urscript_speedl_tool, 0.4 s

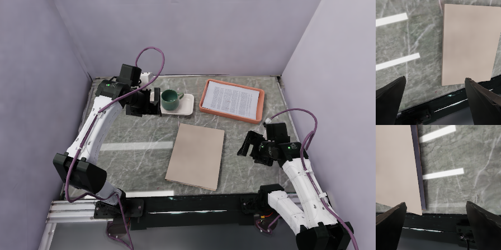R 260 813 363, -24 85 47, 91 37 -20, 85. L -147 688 490, 31 84 44, 95 -25 -18, 86. Camera 957, 1 85 53, 100 -1 0

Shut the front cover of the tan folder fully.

halt
